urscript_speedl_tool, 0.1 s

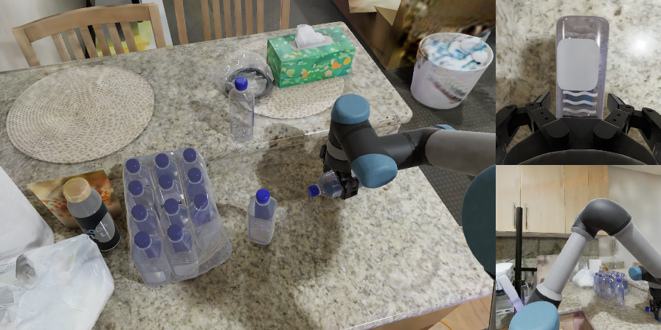R 234 827 598, 8 100 6, 39 2 -92, 85. Camera 857, 0 78 62, 100 0 0

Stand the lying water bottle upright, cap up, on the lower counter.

speedl(in_tool([0.011, -0.002, 0.002, 0.06, -0.06, -0.04]), a=5)
rq_move(0)
